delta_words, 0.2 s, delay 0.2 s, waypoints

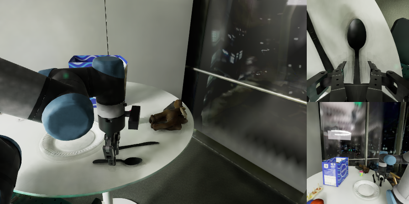R -105 404 443, 0 100 0, -1 0 -100, 40. Camera 438, 2 43 90, 100 -5 0

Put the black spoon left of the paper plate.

R right 1 down 8 away 1 tipaway 0 open 1
